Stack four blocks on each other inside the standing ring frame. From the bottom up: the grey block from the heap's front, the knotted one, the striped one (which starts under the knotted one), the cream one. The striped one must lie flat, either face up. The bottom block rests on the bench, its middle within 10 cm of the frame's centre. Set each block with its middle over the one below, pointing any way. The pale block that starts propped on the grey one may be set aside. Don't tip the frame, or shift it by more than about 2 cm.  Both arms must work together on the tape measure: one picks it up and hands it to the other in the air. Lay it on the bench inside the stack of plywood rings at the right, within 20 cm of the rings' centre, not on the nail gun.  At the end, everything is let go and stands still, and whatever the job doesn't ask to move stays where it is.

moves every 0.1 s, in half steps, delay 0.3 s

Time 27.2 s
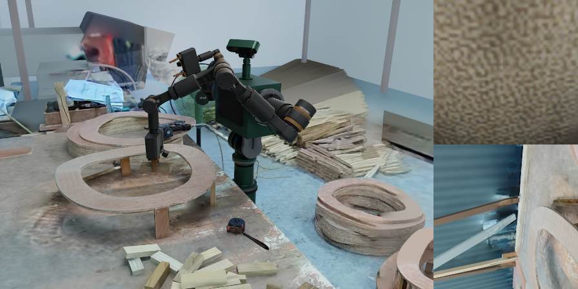C520 R439600811416526453523597511072e480630901 L439675639500600500492500400050e507571624 E530545

L492520503e489516505
L475574516500498500490e464556518
L461630535e442600535
L464658552e439626546
L477648560e452622547
L490602547e472584534
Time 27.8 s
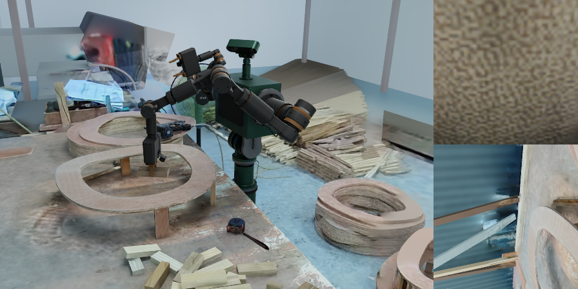C520 R439600811416526452523597511072e480630901 L434685641499600500493500400049e504578627 E530545

L498544523e489536516
L500508504
hold
hold
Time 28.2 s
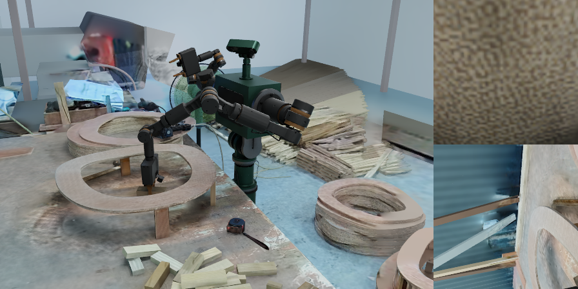C520 R439600811416526453523597511072e480630901 L430710651501600500493500400050e495598634 E530545

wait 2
L498508501500502500490
L498516501
L501514502
L501512502
L500506500500502500519
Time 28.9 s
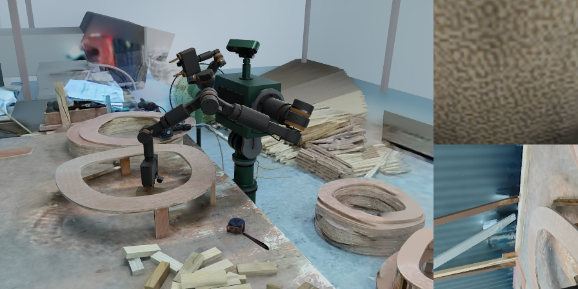C520 R439600811416526453523597511072e480630901 L430711651500600500493500400050e495599635 E530545

L500502500500502500519
L500500500500500500516
hold
hold
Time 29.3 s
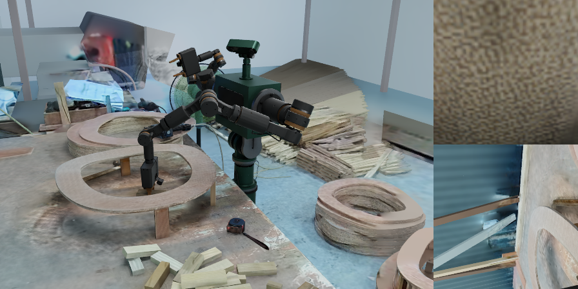C520 R439600811416526453523597511072e480630901 L430713651500600500492500400057e494600635 E530545

hold
hold
L501470497500500500492
L503440493500500500492
L512420466500486500500
